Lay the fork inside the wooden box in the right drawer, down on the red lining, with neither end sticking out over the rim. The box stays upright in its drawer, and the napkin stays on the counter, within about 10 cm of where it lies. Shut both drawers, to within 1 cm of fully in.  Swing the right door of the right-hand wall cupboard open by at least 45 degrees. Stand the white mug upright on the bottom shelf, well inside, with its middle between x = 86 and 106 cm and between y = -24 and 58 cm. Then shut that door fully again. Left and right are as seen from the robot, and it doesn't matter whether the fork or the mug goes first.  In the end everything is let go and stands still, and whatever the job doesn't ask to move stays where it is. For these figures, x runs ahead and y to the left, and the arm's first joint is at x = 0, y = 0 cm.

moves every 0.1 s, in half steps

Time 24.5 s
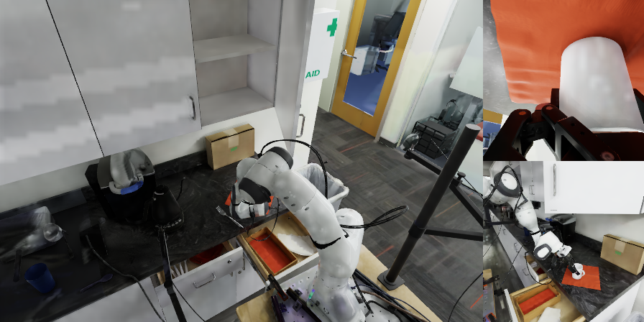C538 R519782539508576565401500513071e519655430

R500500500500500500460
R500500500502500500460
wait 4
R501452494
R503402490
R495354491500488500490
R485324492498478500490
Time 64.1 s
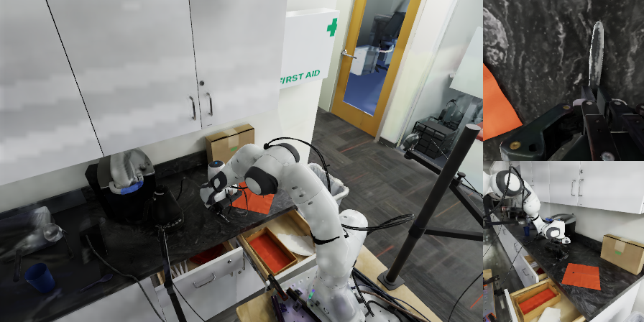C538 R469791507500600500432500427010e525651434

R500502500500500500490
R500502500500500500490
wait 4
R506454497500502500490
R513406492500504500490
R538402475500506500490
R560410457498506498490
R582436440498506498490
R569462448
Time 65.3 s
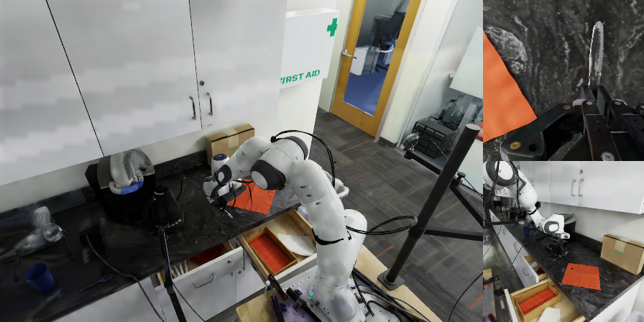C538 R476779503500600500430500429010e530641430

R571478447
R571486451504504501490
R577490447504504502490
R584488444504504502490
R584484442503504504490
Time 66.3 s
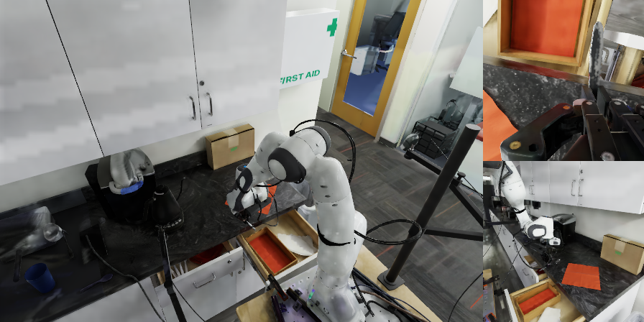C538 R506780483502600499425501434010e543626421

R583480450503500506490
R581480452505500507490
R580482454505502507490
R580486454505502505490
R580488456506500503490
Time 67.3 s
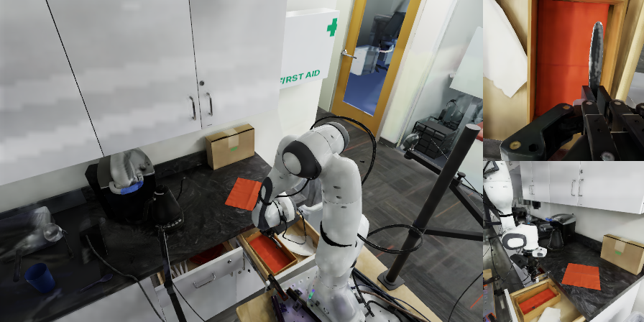C538 R535785463503600500421503439010e553620419

R533562494503506504490
R528564502501504504490
R519560506501504504490e499548585
R511552509
R504542513501504504490
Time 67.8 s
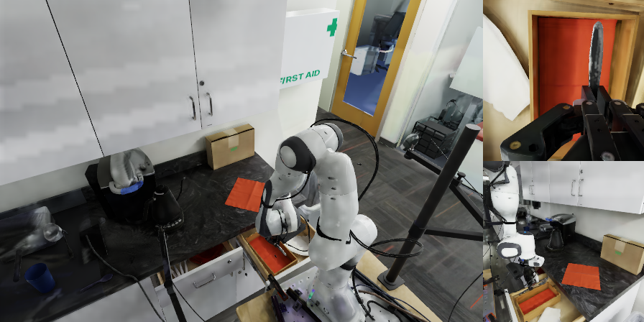C538 R541794460502600499419501442010e553626431

R498536516
R494530519
R494526519
R495526520503502504490
R497526520
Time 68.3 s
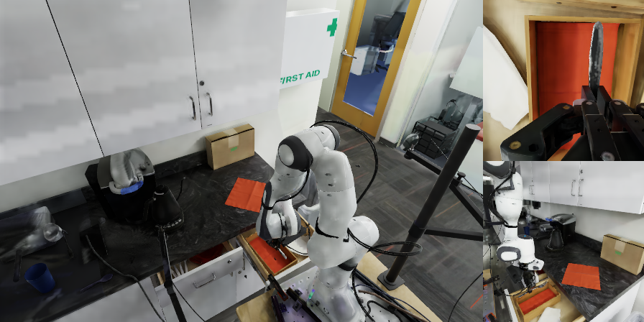C538 R542798459501600499418500443010e553630436

R497522520
R495518522
R491512521
R489508523
R489506523
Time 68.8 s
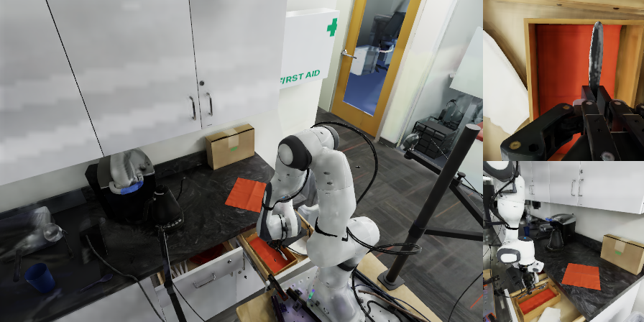C538 R543800459501600499417500444010e554632439

R491504523
R494506517
R498506512
R499504506
hold
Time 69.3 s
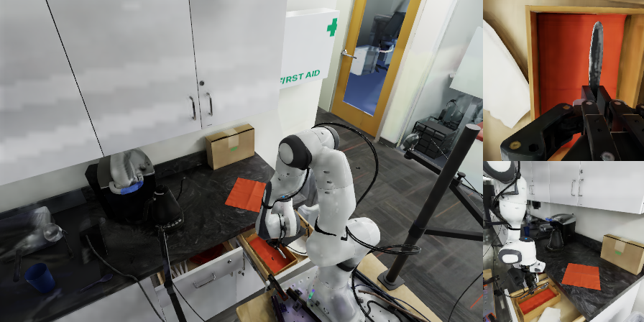C538 R542801461499600500418500443010e554634441

hold
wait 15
R495524507
R492552519
R486580529
R489602525
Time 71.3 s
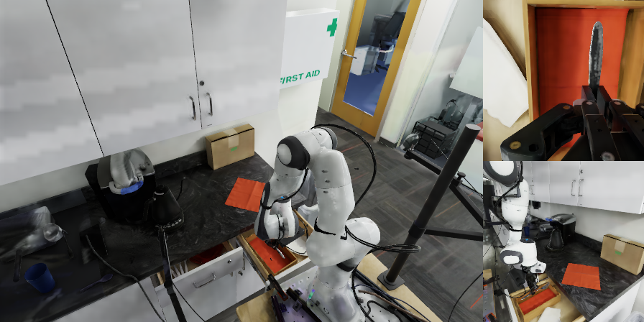C538 R540804463499600501417500444010e553637444

R494612519
R498610512
R501598510
R501584510
R499564510
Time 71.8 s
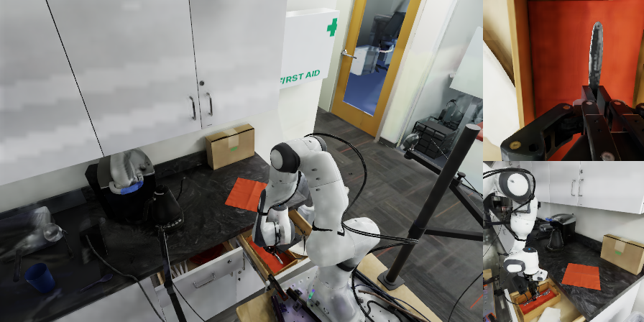C538 R540818464500600501417501445010e550650453

R499554510
R499546508
R501544508
R501542506
R501544504
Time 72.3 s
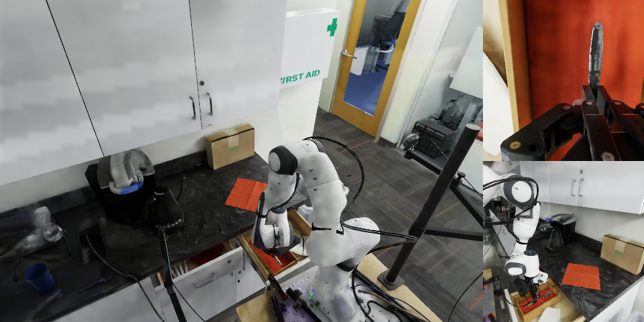C538 R540822464500600501417501445010e549655456

R501544504
R503540504
R503536504
R503530504
R501526504
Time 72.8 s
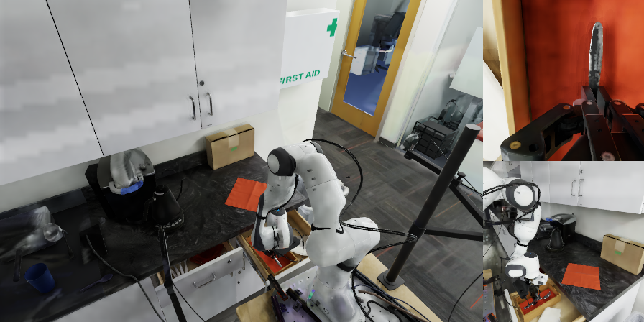C538 R540825464501600501417501445010e548658457

R501522504
R501522504
R504520502
R504516502
R502510500
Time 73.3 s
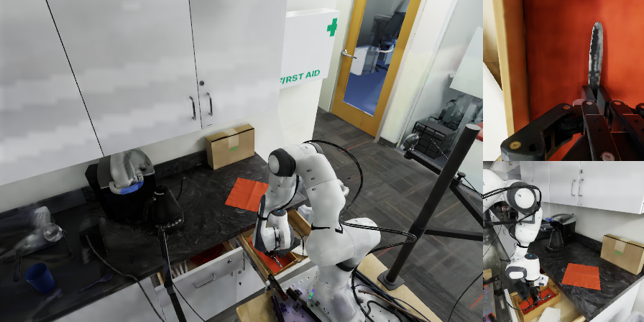C538 R540827465500600501418500443010e549660458

R500506500
R500506498
R500506498
R500506498498504500521
R500506498498504500521
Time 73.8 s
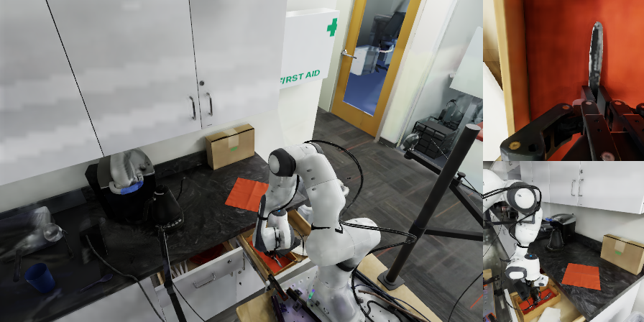C538 R540827465500600501418500443015e550660459

R500506498498504500520
R499504496498502500511
R497504494
R495504493
R495504493
R495504493
R495502493
R495502493
R495502493
R495502493
R495454493
R495404493
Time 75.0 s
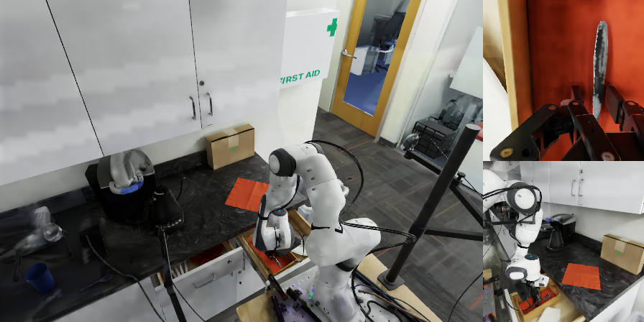C538 R540827466500600501417500443031e550659458

R497356490
R502314484
R503338478
R525350449489504495500
R546368421481506492500
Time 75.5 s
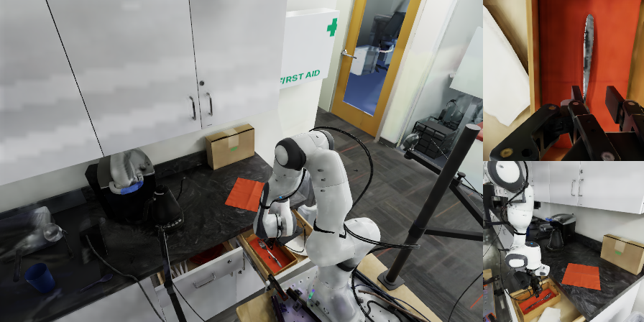C538 R541807466499600499418499443031e553639446

R563398403475508489500
R565420397475510489500
R561440397475510489500
R559454397475510491500
R557462398475510491500
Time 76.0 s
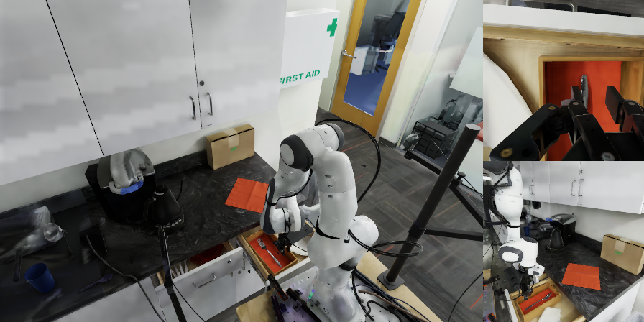C538 R553799451506598483416496446031e555628435

R557464400475510491500
R557468402475510491500
R553472404475508491500
R550474406475508493500
R541502418481508494500
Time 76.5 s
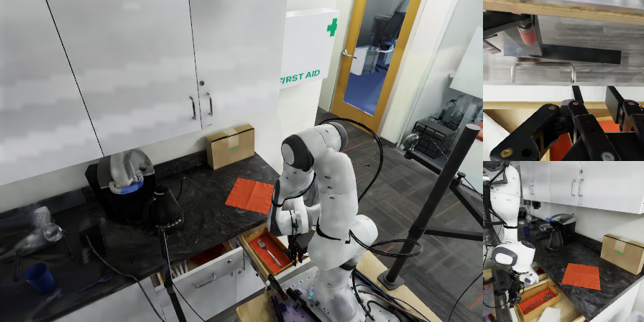C538 R565798436511594467414493450031e556628434

R531528431484506496500
R524550441488504498500
R515574458492504499500
R507592473
R500582486
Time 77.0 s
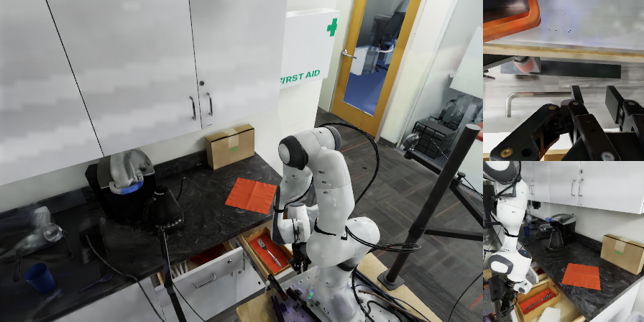C538 R570807428513592462413492452031e556636444

R489560505
R479536522502502500500
R463516550510502503500
R451502570518500504500
R440498589523500507500
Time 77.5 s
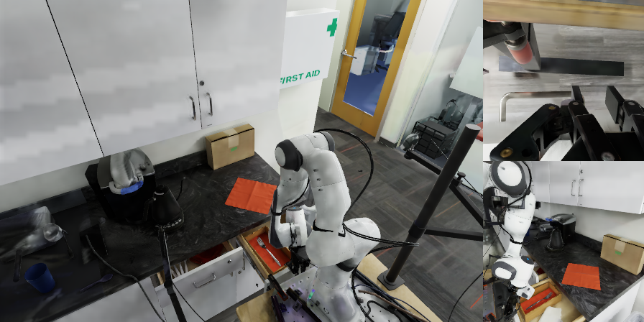C538 R568815432512592463412493452031e554645452

R430498606529500508500
R425496613533502510500
R425494613535502510500
R426492610535502512500
R428492604533504512500
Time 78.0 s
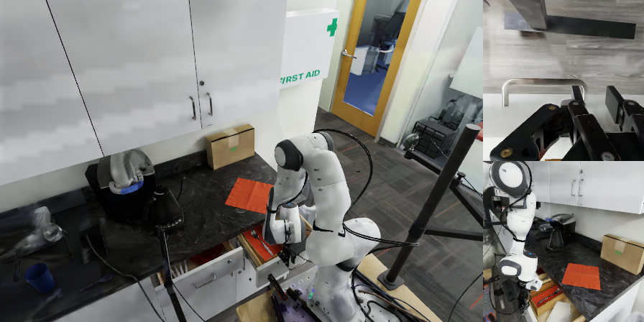C538 R558815449508598481414497449031e554645452

R433494600531506512500
R435494599529506512500
R435494601529506512500
R433492602529506514500
R432490604529506514500
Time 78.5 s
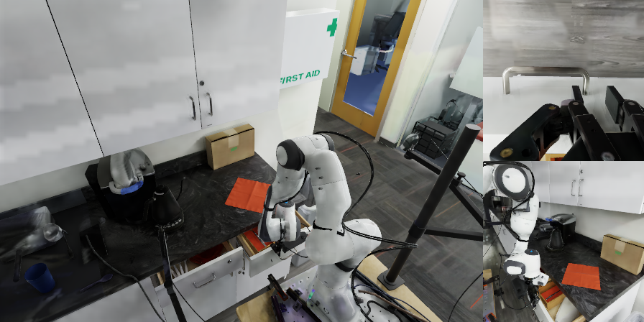C538 R549816465501600497414500450031e556648454

R430490604527504513500
R430488604525504513500
R430488606523502511500
R430488608523502511500
R430488606521502511500
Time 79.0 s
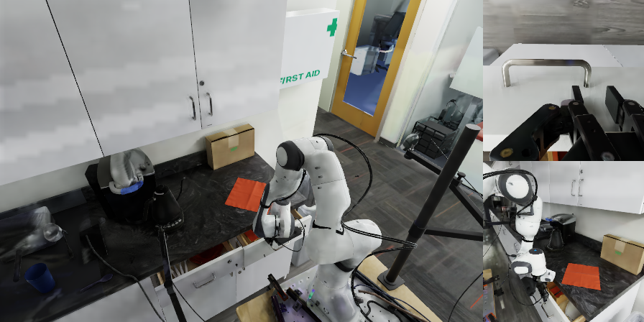C538 R540816481496599509413501451031e556652457

R443486583517502510500
R446486578515502508500
R451486568513502508500
R454486563513502506500
R456486559511502505500
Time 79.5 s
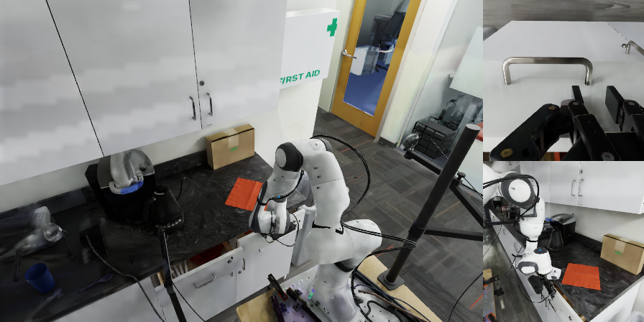C538 R534816492492598516413501451031e556654458

R459486553511500505500
R462486546509500505500
R465486540510500503500
R470486530508500503500
R472484529508500503500
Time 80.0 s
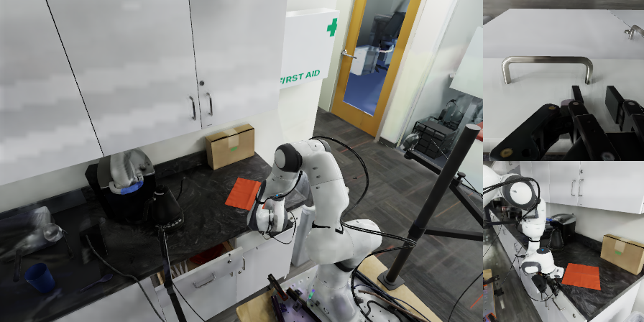C538 R531816498491598519413501451031e555656459

R472484529506500503500
R472484529506500503500
R472484531506500503500
R472484527506500503500
R475484523
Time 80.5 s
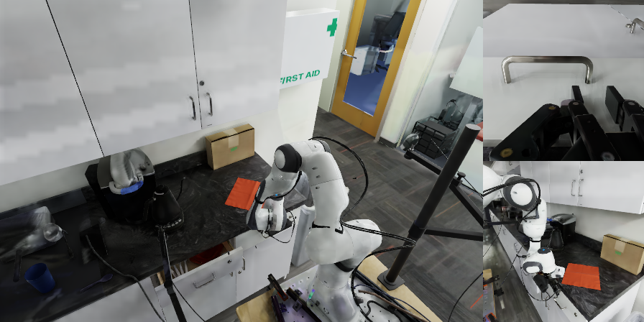C538 R530817500490597520413501451031e555656459

R478484517
R480484516
R480484516
R480484516
R480484516
R480484516
R480484485500500500500
R479484455496500498500
R479484425492500497500
R485484399489502495500
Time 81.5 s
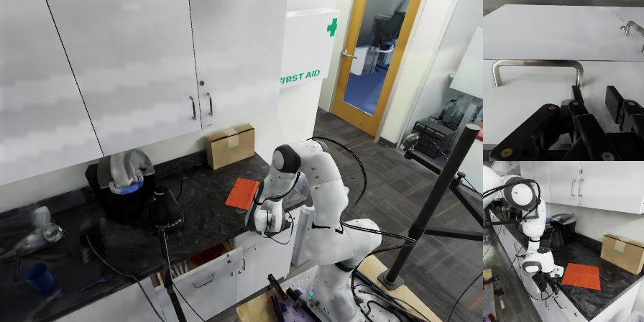C538 R527817496490598518414500450031e553656458

R495482382487504494500
R501476379487504492500
R499470379489504495500
R495468382489504495500
R491466384489504495500
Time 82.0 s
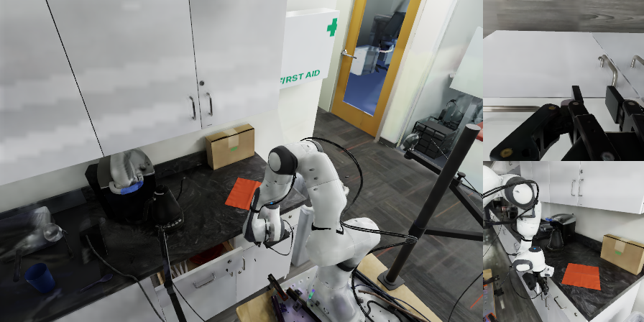C538 R525819477492599511414499450031e548655455

R478468390491504495500
R465468397493504495500
R454468401494504497500
R443468412
R437470421
